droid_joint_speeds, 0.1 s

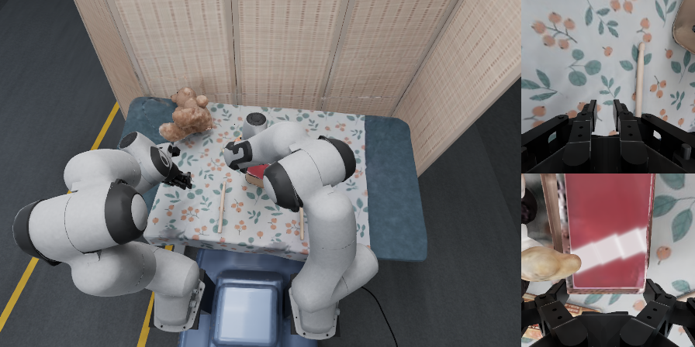R joints 31 26 -3 -124 12 153 86, 515 25 67, 3 10 -99, -92 39 1, 83. L joints -13 -12 25 -160 -25 143 -13, 360 266 137, 1 -34 -94, 0 -94 34, 20. Camera -153 -41 1196, 48 1 -88, 4 -100 1

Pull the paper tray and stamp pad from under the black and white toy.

[0.01, -0.14, 0.09, -0.23, 0.00, 0.07, -0.16, 0.50, 0.00, 0.00, 0.00, 0.00, 0.00, 0.00, 0.00, 0.76]
